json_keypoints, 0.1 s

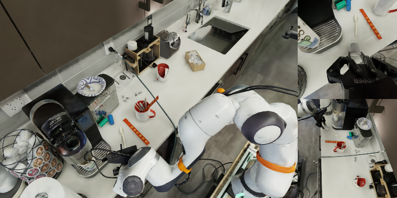R 498 373 48, 48 -23 -85, -47 -88 -2, 44. Camera 187 525 999, 43 -44 -79, -72 -69 -1
{"arm": {"points": [440.4, 401.2, 149.1, 513.0, 401.6, 48.3, 483.3, 345.1, 47.0]}}

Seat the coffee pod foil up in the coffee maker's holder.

{"arm": {"points": [429.7, 402.2, 219.0, 496.9, 386.2, 120.1, 482.1, 368.2, 115.8]}}
